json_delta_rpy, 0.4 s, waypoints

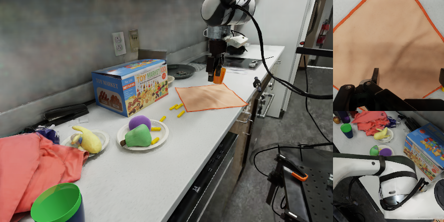R 492 -355 104, 2 2 -100, 18 98 3, 87. Camera 369 461 378, 36 -81 -47, -92 -38 -4

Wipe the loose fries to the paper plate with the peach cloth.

{"arm": {"position": {"x": 22.2, "y": -36.6, "z": -55.3}, "rotation": {"roll": -1.4, "pitch": 1.0, "yaw": -1.4}}}
